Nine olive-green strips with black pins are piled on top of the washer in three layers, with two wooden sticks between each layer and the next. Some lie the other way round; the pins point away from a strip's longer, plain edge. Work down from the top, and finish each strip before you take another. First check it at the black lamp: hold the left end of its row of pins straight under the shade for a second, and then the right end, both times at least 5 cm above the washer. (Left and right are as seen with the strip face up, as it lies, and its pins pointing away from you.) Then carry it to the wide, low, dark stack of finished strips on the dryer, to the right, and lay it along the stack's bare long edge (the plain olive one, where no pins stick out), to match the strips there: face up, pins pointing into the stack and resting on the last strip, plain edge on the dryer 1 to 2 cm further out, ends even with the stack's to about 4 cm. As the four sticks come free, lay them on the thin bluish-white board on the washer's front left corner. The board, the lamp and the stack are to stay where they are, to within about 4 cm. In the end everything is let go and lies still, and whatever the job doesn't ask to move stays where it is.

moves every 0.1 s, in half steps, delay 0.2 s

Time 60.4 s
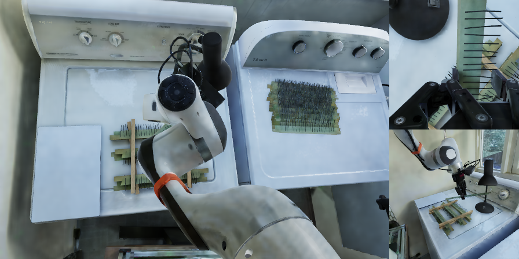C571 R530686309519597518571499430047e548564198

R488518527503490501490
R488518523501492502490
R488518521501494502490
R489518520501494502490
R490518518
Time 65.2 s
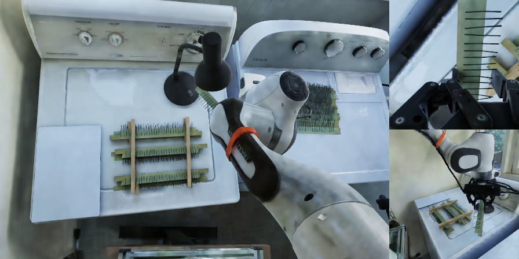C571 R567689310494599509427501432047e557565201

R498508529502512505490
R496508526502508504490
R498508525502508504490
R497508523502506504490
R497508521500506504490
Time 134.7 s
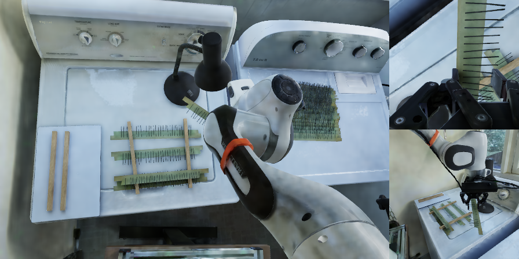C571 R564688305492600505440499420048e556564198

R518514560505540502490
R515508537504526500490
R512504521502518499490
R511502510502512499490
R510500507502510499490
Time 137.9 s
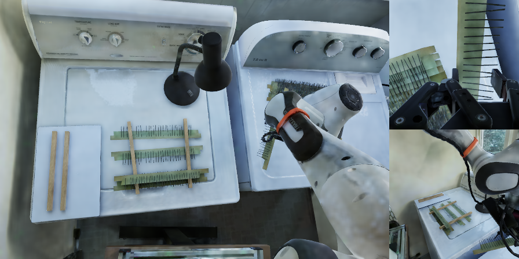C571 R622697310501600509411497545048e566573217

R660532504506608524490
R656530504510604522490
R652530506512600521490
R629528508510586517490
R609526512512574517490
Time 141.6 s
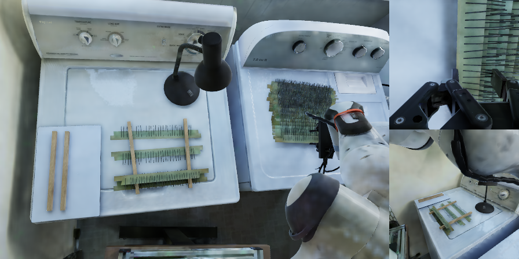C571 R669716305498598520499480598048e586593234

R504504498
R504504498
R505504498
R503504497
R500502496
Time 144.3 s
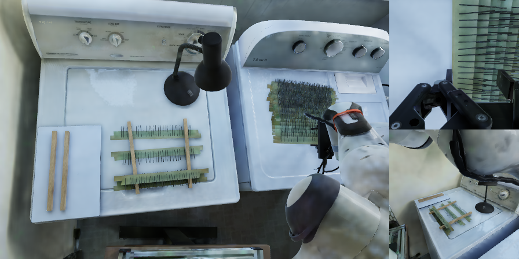C571 R670713306500598522497478597062e584589232

R375408447489418500500
R347444433487400499500
R334472428486392498500
R331490427488388497500
R334496428489388496500
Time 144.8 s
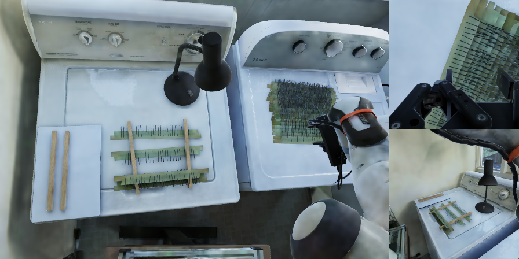C571 R650698301492598516451482585062e576577221

R340496428490388493500
R344492428492388493500
R348490431496388491500
R351490434498388490500
R357490436501388488500
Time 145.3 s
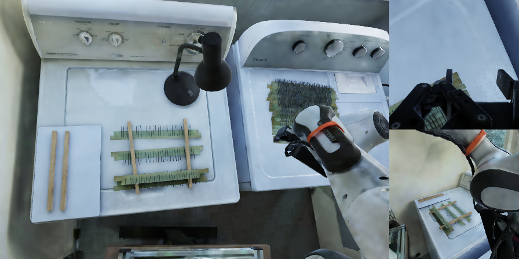C571 R617698291487599503406487532062e567568207

R358490439503388488500
R361490440505388487500
R362490442505388487500
R362488444508388488500
R361488446508388490500
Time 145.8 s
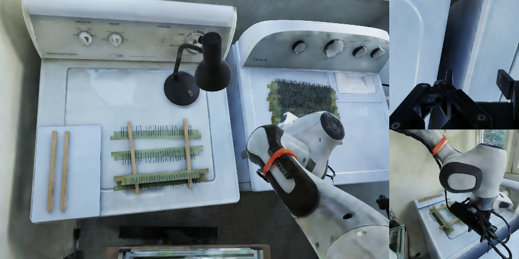C571 R586699280492600496408491461062e560563193

R363488450509388491500
R364488452510388493500
R370488456512392492500
R374488460513396494500
R393488467511410495500
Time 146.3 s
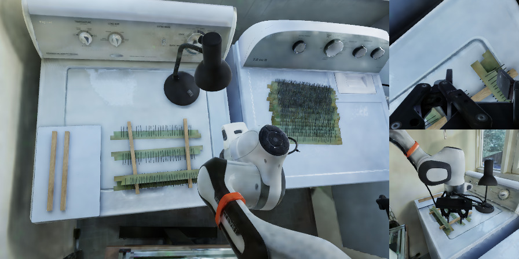C571 R557699270498600497458496409062e556561179

R410488475509422496500
R440488488509442496500
R459488497507458497500
R481488506505474498500
R497490512505486498500
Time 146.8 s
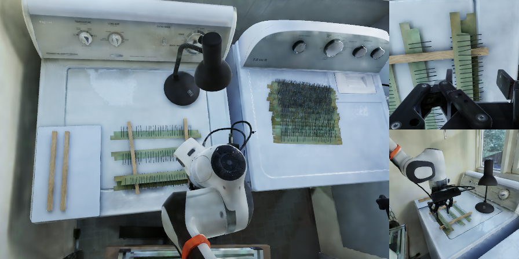C571 R538698263500600501504501400062e556562170

R503490516504494498500
R507490516
R507490516
R506490517
R507490515
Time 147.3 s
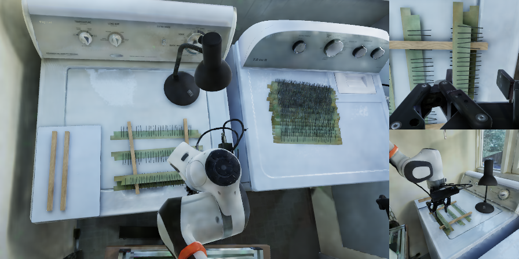C571 R536698262499600502510502400062e557562169

R504492514
R502494510
R501498506
hold
hold
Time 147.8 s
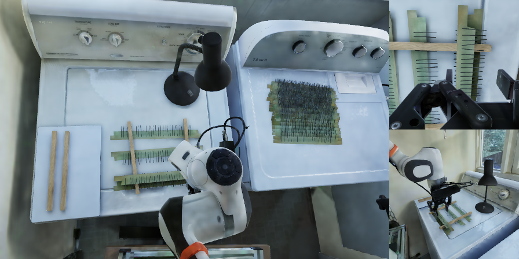C571 R537697264500600503510503401062e557562169

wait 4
R483508497
R468514497
R440528494
R415540492
R407552494
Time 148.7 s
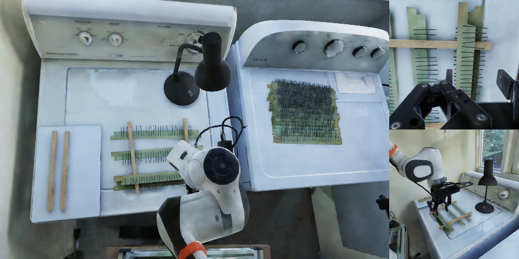C571 R534698263500600502511502401062e556562172

R410562495
R431568498502506504500
R451570503502506504500
R471564504500506504500
R483556506500506504500
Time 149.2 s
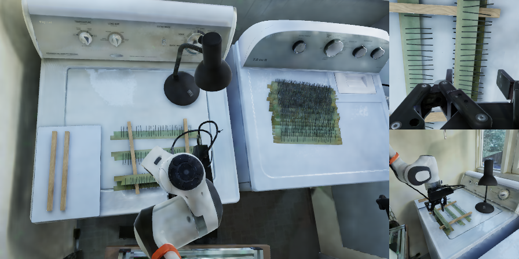C571 R521708261502600503512503401062e552562182

R487542506502506504500
R488530508502506504500
R490518507502506504500
R492508506
R492502506
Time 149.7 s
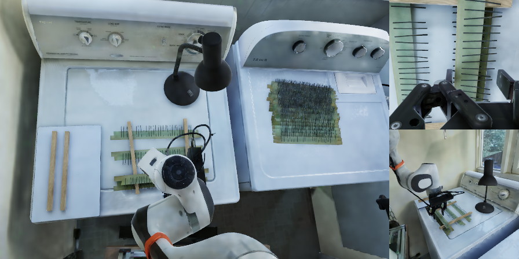C571 R520716261501600501512501401062e548563191

R493500503503504503500
R493500503503504503500
R493500503
R494502501503504503460
R497502499501504502460
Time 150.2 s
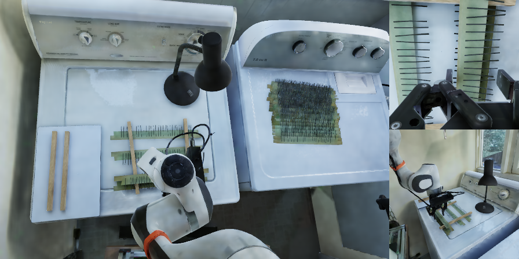C571 R519716262501600502511502401062e548563192

R501502497501502502460
R505502498500500500460
R505500498500500500460
R505500498500500500460
R505500498
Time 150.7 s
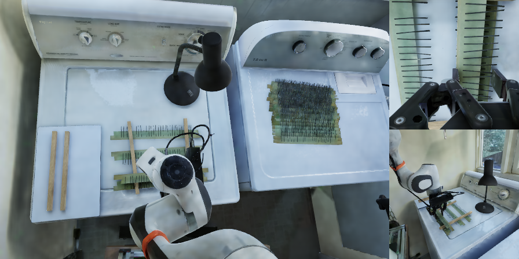C571 R518716262500600503509503400047e547563192

R503500497
R503500497
R503500497
R503500497
R503500497
R503500497
R503500497
R503500497
R503500497
R503500497
R503500497
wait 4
R500482500
R500466500
R503422516499492498490
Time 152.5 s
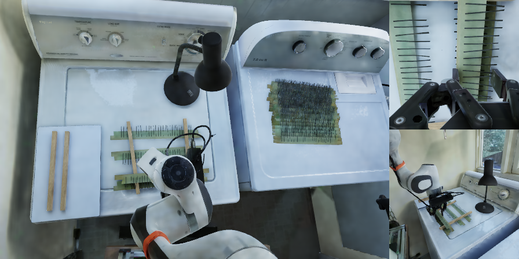C571 R519716262500600503509503400047e548563190

R504380538500484496490
R509366593504466489490
R517370639506448484490
R529398676509436476490
R536430695507430473490
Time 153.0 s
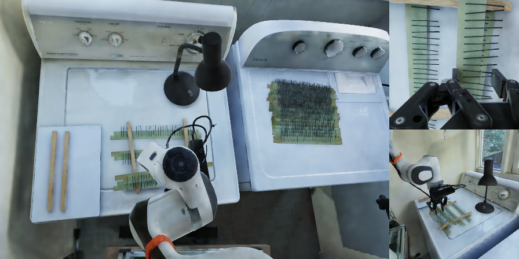C571 R520701268503600503523502403047e550562185

R534458696507430473490
R529476695507430473490
R522486674506440475490
R517490655508448479490
R510490623508462483490
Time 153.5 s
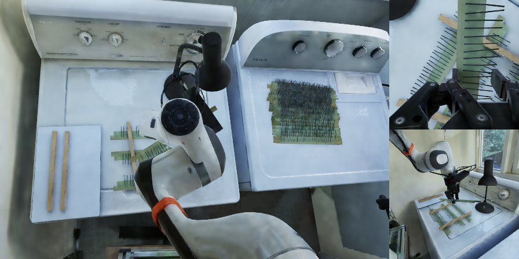C571 R527690297513598513562502422047e550563192

R505490599508470488490
R500492572507482492490
R496492554506488495490
R496494544506494495490
R496494539507496497490
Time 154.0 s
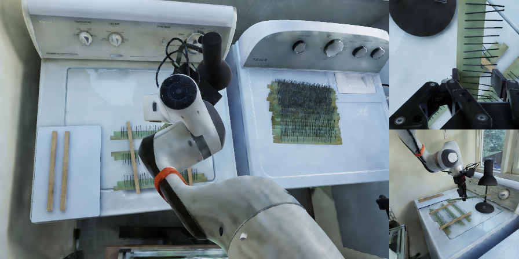C571 R529690309516597517574499433047e548565201

R495494537507496497490
R494494536507496497490
R496496530
R497498521
R496500511
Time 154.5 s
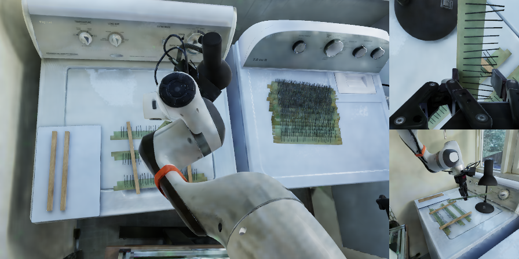C571 R529689313517597520576500435047e548565203

R495500504
R495500498
R496498495
R498498496
R500498496
